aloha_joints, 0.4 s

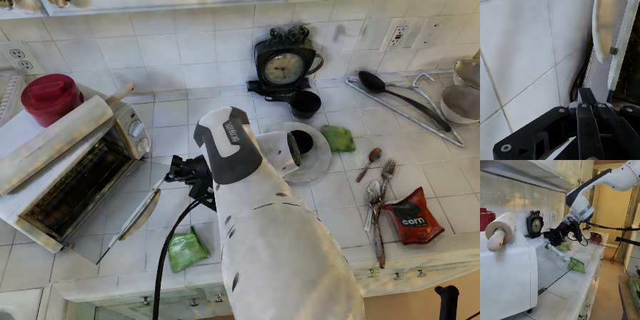R joints 3 2 -8 -130 73 125 -35, 581 109 90, 33 75 -57, 16 55 82, 0. Camera 171 33 763, 52 -13 -84, -24 -97 0
[0.046, 0.037, -0.137, -2.269, 1.272, 2.186, -0.605, 0.00]

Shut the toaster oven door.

[0.101, 0.036, -0.082, -2.107, 1.182, 2.232, -0.365, 0.00]
